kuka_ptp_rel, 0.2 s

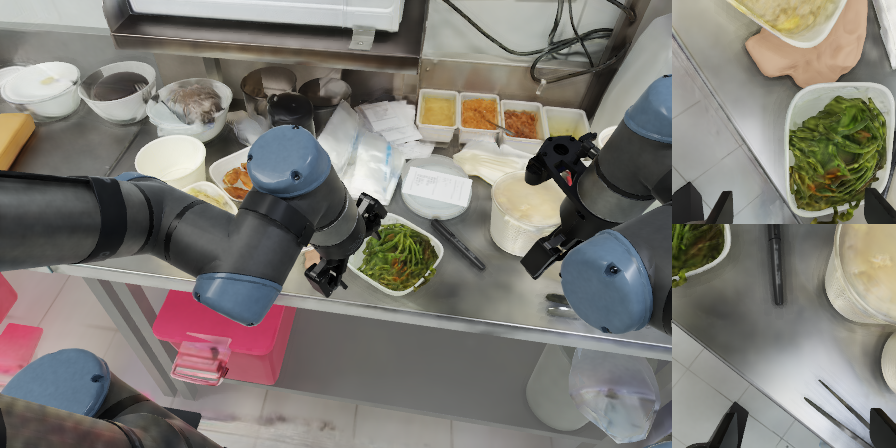R joints -54 -62 -143 -55 86 -5, 335 -252 148, 19 4 -98, 64 -76 9, 87. L joints -110 -76 -146 -24 86 -81, 308 29 121, 34 -21 -92, 79 -46 40, 87. Camera -142 -21 714, 65 12 -75, 17 -99 -1

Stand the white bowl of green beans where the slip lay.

END
